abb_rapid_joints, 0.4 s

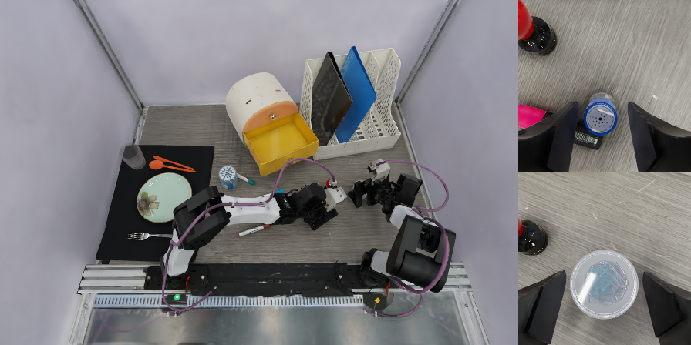R joints -25 75 21 10 -42 -30, 295 -327 40, 77 39 -51, 43 -90 -4, 83. L joints -67 116 75 0 0 0, 200 -175 45, 28 -69 -66, -92 -38 0, 53. Camera -160 8 963, 50 3 -87, 0 -100 -3
T_ROB_R: MoveAbsJ [-24.7,74.6,21.1,10.1,-42.0,-29.6], vmax, fine, tool0;
T_ROB_R: g_MoveTo 82.9;
T_ROB_L: MoveAbsJ [-67.4,116.3,75.1,-0.1,-0.1,0.3], vmax, fine, tool0;
T_ROB_L: g_MoveTo 52.5;

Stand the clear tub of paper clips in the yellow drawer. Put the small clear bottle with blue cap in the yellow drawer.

T_ROB_R: MoveAbsJ [-23.8,74.6,19.5,13.0,-39.7,-29.2], vmax, fine, tool0;
T_ROB_R: g_MoveTo 84.1;
T_ROB_L: MoveAbsJ [-67.4,116.5,75.1,0.0,-0.2,0.3], vmax, fine, tool0;
T_ROB_L: g_MoveTo 53.1;
